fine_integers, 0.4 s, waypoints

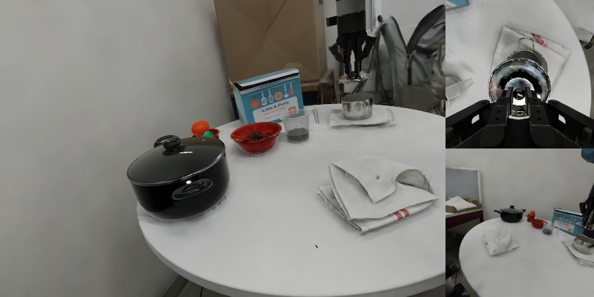R 664 -377 176, -1 0 -100, -66 -75 0, 16. Camera 225 455 365, 76 -52 -38, -62 -75 -22
66353,-37697,17560,-29396,11054,99,1641

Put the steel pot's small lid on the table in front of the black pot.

65263,-22957,18192,-29431,11031,-10,1
